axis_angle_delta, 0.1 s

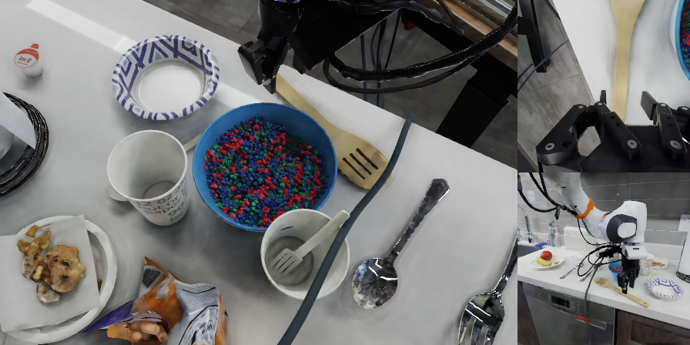R 552 -168 40, 0 -1 -100, 100 -5 0, 53. Camera 853 121 559, -30 -34 -89, -75 66 -1

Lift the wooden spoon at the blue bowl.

position: 0.0 0.0 -0.3
